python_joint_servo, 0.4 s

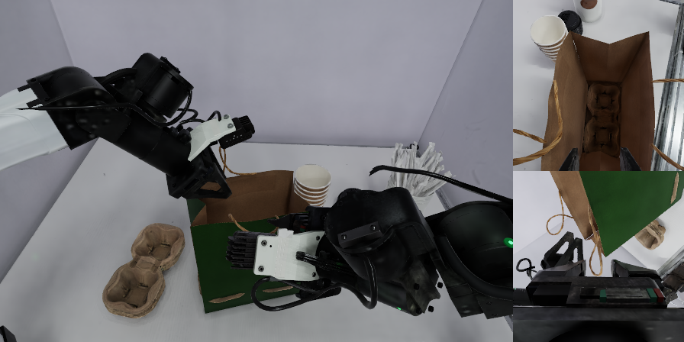R joints 87 79 77 -34 37 -35, 122 -17 326, 62 62 -48, -66 8 -75, 30. L joints -48 90 97 -58 15 17, 236 67 308, 21 -63 -75, -95 -31 0, 32. Camera -149 14 676, 75 -1 -66, 2 -100 3
right.servo_j([1.511, 1.374, 1.350, -0.596, 0.638, -0.617])
right.gripper.move(0.030)
left.servo_j([-0.842, 1.562, 1.690, -1.008, 0.265, 0.302])
left.gripper.move(0.032)

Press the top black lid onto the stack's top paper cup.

right.servo_j([1.592, 1.264, 1.365, -0.794, 0.701, -0.447])
left.servo_j([-0.653, 1.394, 1.451, -0.821, 0.421, 0.331])
